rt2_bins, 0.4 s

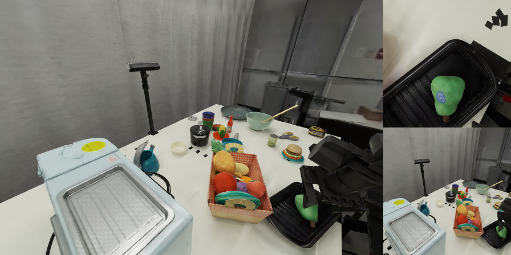R 329 -38 87, 23 -41 -89, -87 -49 0, 74. Camera 437 430 500, 55 -69 -47, -77 -63 2

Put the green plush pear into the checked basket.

0 132 118 105 128 129 126 0
